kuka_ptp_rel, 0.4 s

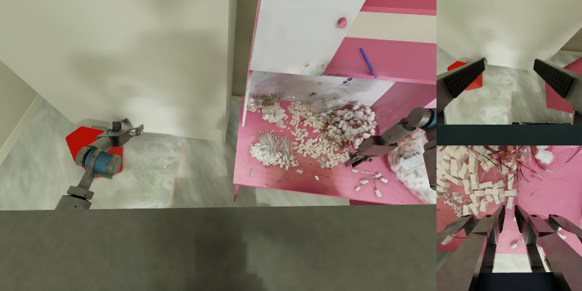R joints 122 -54 -97 -53 34 88 -11, 402 -575 22, 0 0 -100, -8 -100 0, 20. L joints -80 -91 103 -100 17 45 -20, 566 396 104, 73 1 -69, 2 -100 0, 92. Torso joints 137. Base. Camera 59 1 886, 46 1 -89, -1 -100 -2

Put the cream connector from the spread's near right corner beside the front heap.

R: PTP_REL {A1 0.38, A2 -0.21, A3 -0.25, A4 0.91, A5 -0.12, A6 -0.53, A7 -0.67}
R: GRIP(8.8)
L: GRIP(91.8)
